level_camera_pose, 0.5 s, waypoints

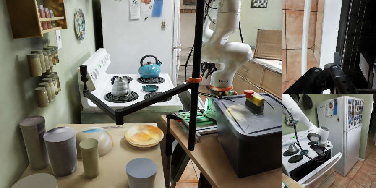R 465 455 1589, -33 95 -2, -94 -33 -10, 33. Camera 559, 0 35 94, 100 0 0
R616614647467595498406467490033

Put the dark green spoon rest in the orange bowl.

R615607646469595497406468489033
